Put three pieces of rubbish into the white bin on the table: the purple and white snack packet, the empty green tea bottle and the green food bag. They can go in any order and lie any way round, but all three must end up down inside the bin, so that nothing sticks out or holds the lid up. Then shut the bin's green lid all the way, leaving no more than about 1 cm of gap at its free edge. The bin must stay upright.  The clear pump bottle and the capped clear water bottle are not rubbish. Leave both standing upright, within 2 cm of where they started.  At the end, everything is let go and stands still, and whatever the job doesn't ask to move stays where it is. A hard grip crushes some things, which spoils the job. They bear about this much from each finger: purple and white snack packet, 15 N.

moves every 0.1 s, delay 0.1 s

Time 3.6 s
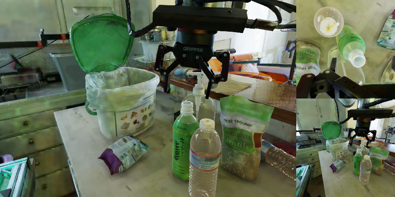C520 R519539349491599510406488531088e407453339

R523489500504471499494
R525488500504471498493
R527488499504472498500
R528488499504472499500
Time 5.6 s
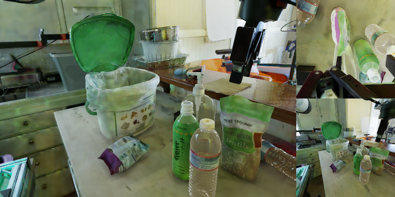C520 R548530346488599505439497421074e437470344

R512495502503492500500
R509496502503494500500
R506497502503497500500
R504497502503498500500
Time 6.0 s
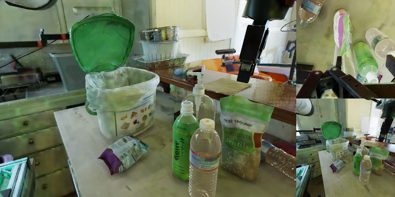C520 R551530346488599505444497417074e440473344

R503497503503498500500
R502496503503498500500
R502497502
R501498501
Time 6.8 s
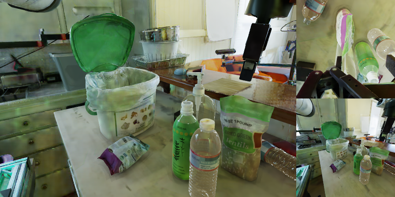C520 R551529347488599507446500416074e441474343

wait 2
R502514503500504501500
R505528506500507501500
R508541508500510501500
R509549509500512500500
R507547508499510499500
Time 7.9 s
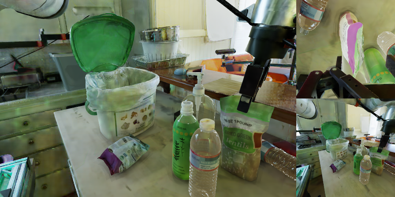C520 R554548349487599509439499421074e444477344

R498515502500503498500
R497512502500503498500
R497510503
R497510503
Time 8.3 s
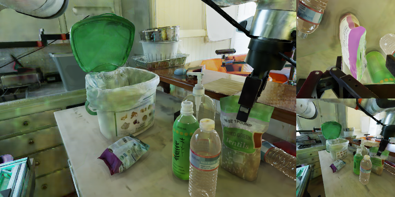C520 R555553349487599509438499422074e444477345

R497510503
R496510503
R497510503
R497508503
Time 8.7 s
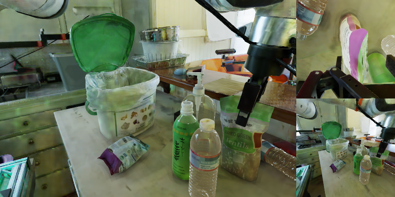C520 R555556349487599509438499422074e444477345

R497505502
R497503502
R497502502499502499460
R497501502499501499460
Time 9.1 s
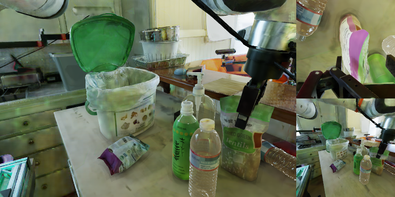C520 R555557349487599509437499422074e444477345

R497501502499501499460
R497501502499502499460
R497500501499502499460
R496498499499501499460
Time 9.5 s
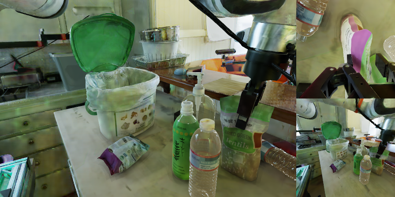C520 R555558350488599509437499422040e444477345

R497497498499500500465
R497497497499500500474
R499499497499500500478
R500500497499500500478
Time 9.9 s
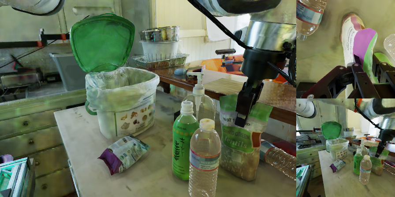C520 R554557350489599509436500423022e442476345

R501501498499500500478
R501501499
R502501499
R502501499
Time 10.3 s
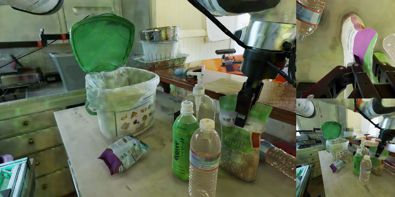C520 R554557350488599509436500423022e442475345

R502501499
hold
hold
hold
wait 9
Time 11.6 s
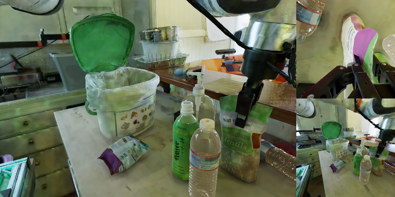C520 R554558350489599509436499423022e442475345

hold
hold
hold
hold
hold
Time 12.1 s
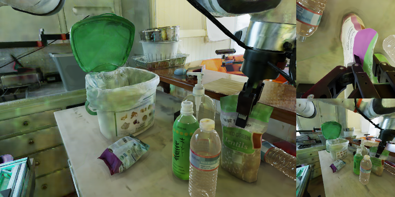C520 R554557350489599508436499423022e442476345

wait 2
R498487499
R497474498
R490454492
R483439486
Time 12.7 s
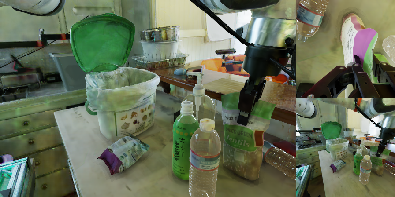C520 R555555349489599508436500423022e442475345

R477428481
R473423479
R472423479
R472425479
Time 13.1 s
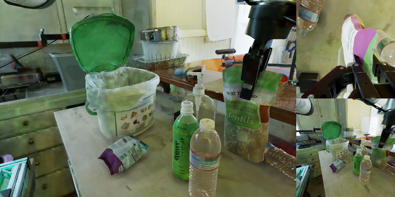C520 R551535344490599508435499424022e439472343

R471428481
R470429482
R463433489
R456436496501499501490
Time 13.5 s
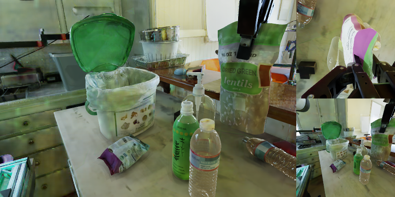C520 R544513338490599508434499425022e435468340

R452451506501503502490
R449465514502508503490
R447477520502512504490
R457489517501509504490
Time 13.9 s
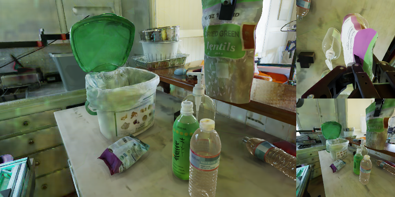C520 R533498338490599509431500428022e428463339

R455496519501509504490
R452499521502509504490
R447501526502510504490
R457501521502507502490
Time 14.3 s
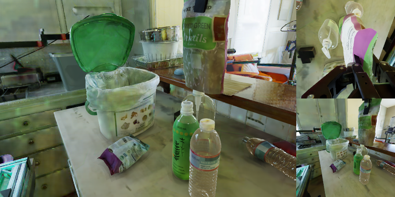C520 R524495344487599511423497436022e420458339

R456501522502508501490
R454501523502509501490
R449502526501510501490
R458502521501507501490
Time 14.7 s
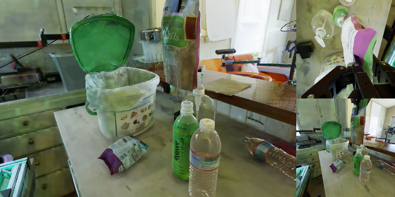C520 R515494349486598513418496442022e411454339

R456502522501507500490
R455502523501508501490
R451503525501510501490
R460503520501508500490
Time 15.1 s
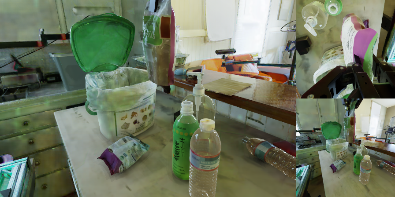C520 R505493355485598514414494450022e401451338

R459503522501508500490
R457504524501509501490
R453504528501511501490
R462504523502508501490
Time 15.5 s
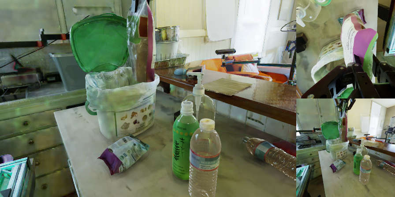C520 R494492362484598515409491460021e391449336

R462505527502508500490
R462506531503509501490
R459507538503510501490
R467507531504507501490
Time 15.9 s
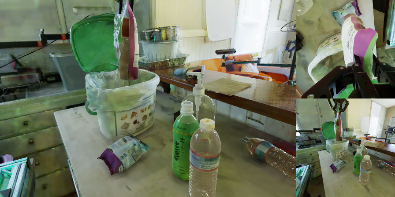C520 R485492369484597516406489468021e384449335

R468508533504505500490
R469509536504504500490
R467510542503504500490
R472509534503503500490
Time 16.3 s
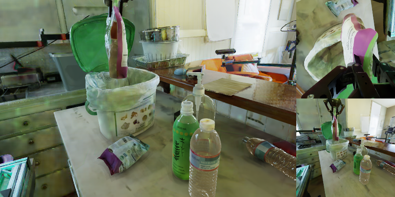C520 R478493378483597517404488474021e379449334

R474510536503503500490
R475511538503503500490
R475512541503503500490
R477510535503503500490
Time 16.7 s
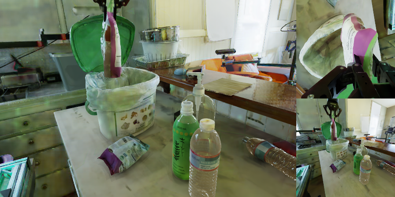C520 R472495389484597517404488477021e376449334

R479509531503502500490
R481508527503502500490
R483508524504502500490
R484507522503502500490
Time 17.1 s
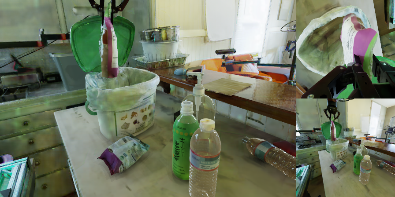C520 R469496397484597518403488478021e375449335

R485507519503502500490
R486506516503502500490
R486505514503501500490
R487505513503501500490
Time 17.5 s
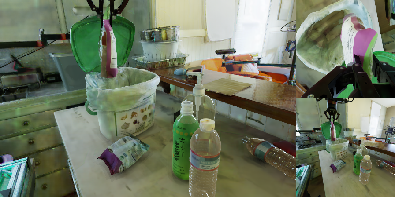C520 R467497402484597518403487480021e375449335

R487505513503501500490
R487505514503501500490
R488505511503501500490
R489504508
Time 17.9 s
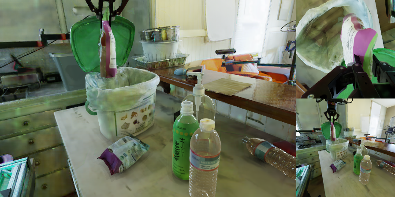C520 R466498405484597518403487481021e375449335

R490504506
R491504505
R491504504
R491504504
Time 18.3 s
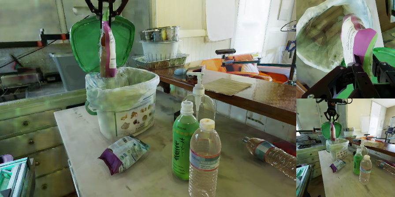C520 R466498405484597519403487481021e374449335

R491503503
R493502501
R496500500
hold
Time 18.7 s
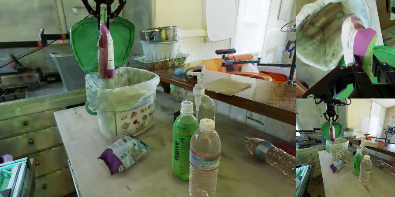C520 R463499406484596521403488481021e373450334

hold
hold
R502500501
hold
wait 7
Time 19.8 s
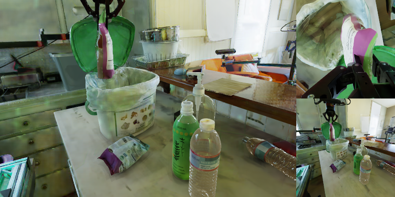C520 R463499406484596521403488481021e372450334

hold
hold
hold
hold
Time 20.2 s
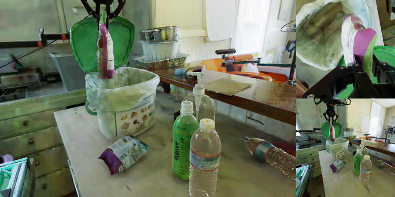C520 R463499406484596521403488481021e372450334

hold
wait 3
R499514500499502501490
R500528500499503502490
R500543500499503501490
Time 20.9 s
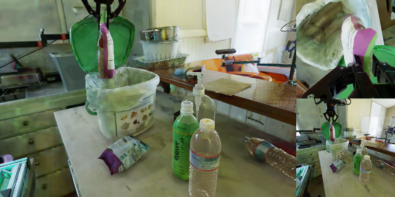C520 R464500407484596521403488481021e372450334

R499552500
R497547500
R496547499
R495547499
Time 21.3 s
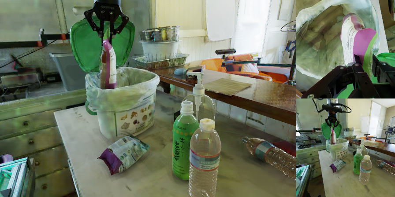C520 R465512407483596520402486484021e373449335

R495542498
R495544497
R495546497
R495542497
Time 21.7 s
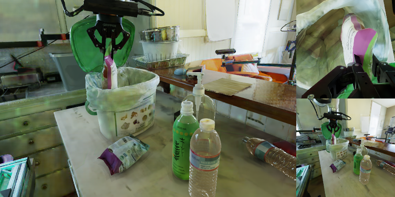C520 R465524407483596520402485486021e373449335

R495545497
R496544497
R496542497
R496531498
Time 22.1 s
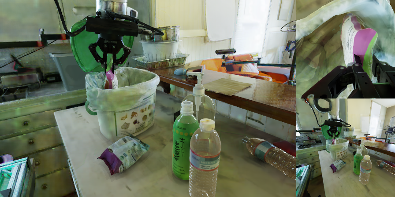C520 R464536407483596520402486486021e374449335

R496526498
R497522499502498499490
R497521499502498498490
R497520498501498498490
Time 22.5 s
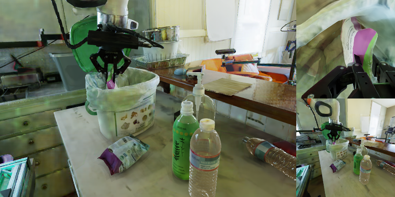C520 R464543407483596521402485486021e375449336

R497518498501497498490
R496516498501497499490
R496515499501497499490
R497515499501498499490
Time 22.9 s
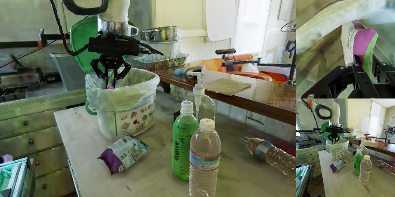C520 R464548407483596521402485486021e376449336

R497515499501498498490
R497512498501497498490
R497509498501497498490
R497506498501497498490
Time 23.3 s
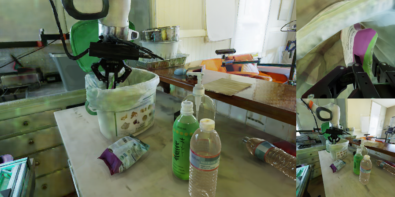C520 R464550407483596521402485486021e377449336

R497505499501498498490
R497504499
R496504499
R496504498
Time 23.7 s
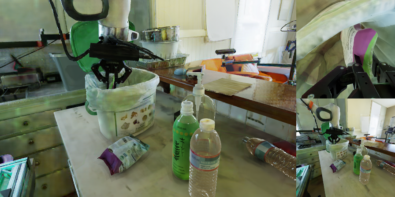C520 R464551407483596521402486486021e377449336

R496502498
R497499498
R498497498
R499497499
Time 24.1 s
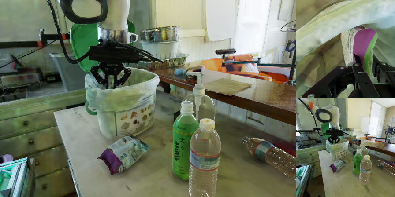C520 R463552407483596521402487484021e376449336

R499498499
hold
hold
hold
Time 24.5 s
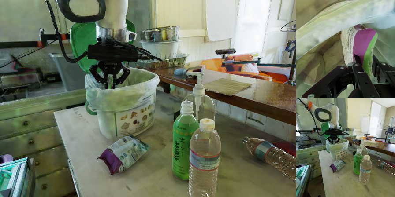C520 R463551406484596521402488484021e375449336

hold
hold
R500500500500500501514
hold
R500500500500500501520
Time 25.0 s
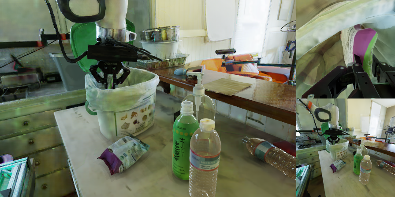C520 R463552406484596521402487484021e375449336

R501499500500500501514
R501499500500500501526
R501499500499500501521
R501489500499500501525
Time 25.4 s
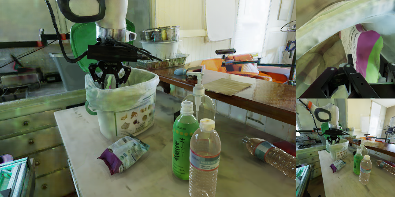C520 R463551406484596522402487484047e375449336

R501478500499499501516
R501464500499500500508
R502454499
R506447493499503499500
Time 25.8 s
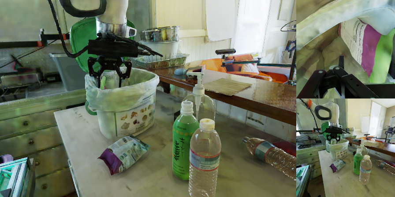C520 R463547407483596522402487483068e374449335

R511445487498505499500
R525449473496510498500
R538454461494515498500
R543466457493516498500
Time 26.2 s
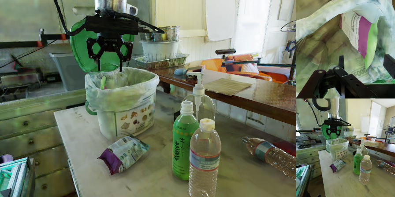C520 R466532405485596524402488487068e372450334

R543476458493516499500
R541484461493515499500
R530492473494511500500
R530498474494511500500
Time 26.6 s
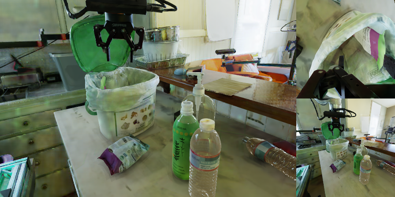C520 R477524394491597523400490502068e373450334

R532501471494511500500
R537502466494513500500
R531501473494510500500
R534502472495510499500
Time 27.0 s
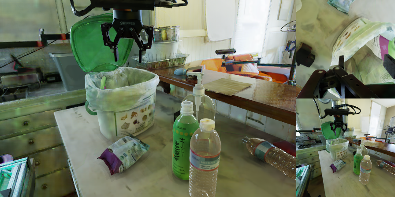C520 R485523386493597522401490511068e376449335

R536502471495511498500
R541503466495513498500
R534502473495511498500
R535503472495512498500
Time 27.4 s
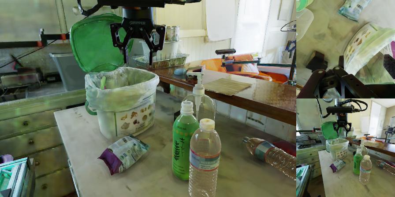C520 R492524378495598521403491520068e380449335

R537504471495513497500
R541505466495515497500
R544507462495517497500
R544509461495518497500
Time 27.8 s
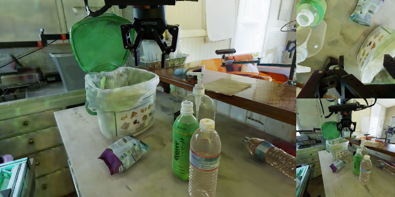C520 R501525370499598520405493532068e384449336

R542509464495518497500
R532507474495514498500
R528506478496512498500
R526505480496510498500
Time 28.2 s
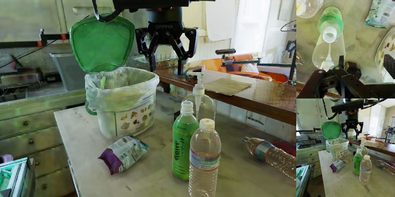C520 R510528361504598519411495545068e389449336

R525505480496510498500
R523505480496509498500
R520505482496508498500
R518504485496506498500
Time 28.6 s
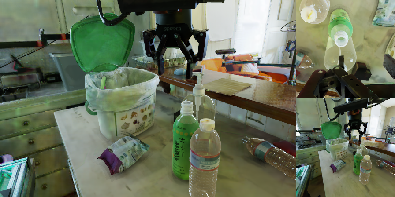C520 R514529357506598518415496552068e391449336

R516503486496506498500
R516503487496505499500
R516503487496505499500
R516503487496505499500
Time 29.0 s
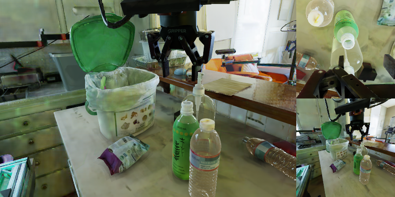C520 R517530355508598518417496555068e393450336

R514502489496505499500
R512502491496504499500
R510501493496503499500
R509501493496502499500
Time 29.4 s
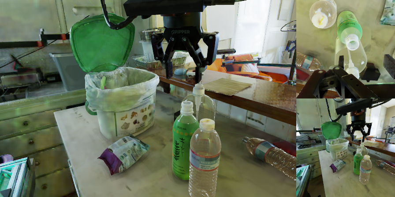C520 R518530353508598517418497557068e394450336

R508500493496502499500
R508501493496502499500
R507501495497502499500
R505501498
